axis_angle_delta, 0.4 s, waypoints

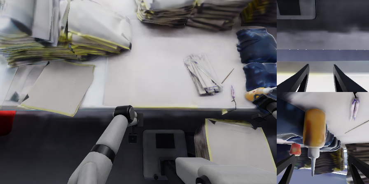R 351 -439 138, 66 -38 -65, 50 87 -1, 89. L 222 322 90, -2 0 -100, 0 100 0, 40. Camera 162 297 754, 35 0 -94, 1 -100 0

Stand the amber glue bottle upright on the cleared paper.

right position: 3.3 -4.8 -3.2; rotation: 0.99 0.07 -0.12 0.6; gripper: 9.0
left position: 0.0 0.0 0.0; rotation: -0.86 0.50 -0.02 0.2; gripper: 4.0
